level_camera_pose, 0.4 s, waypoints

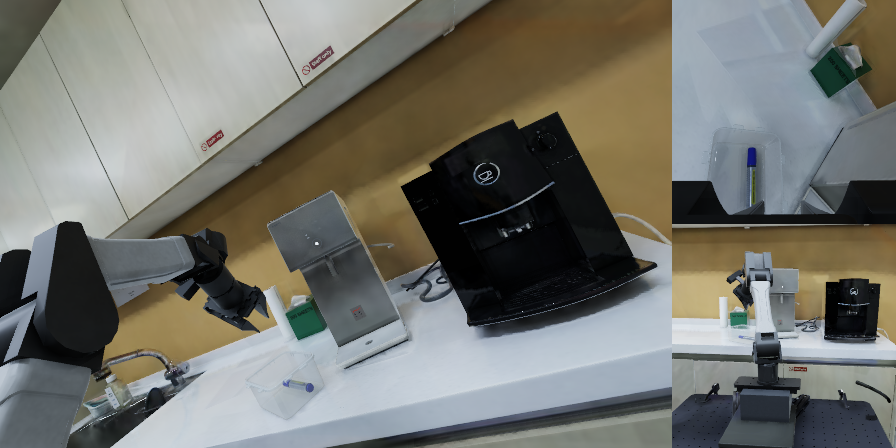R -241 104 677, -16 62 77, 73 -45 52, 34. Camera 293, 1 -3 100, 89 45 0
R440526419484562577573455552034

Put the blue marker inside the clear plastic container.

R440527419485562577573455551034
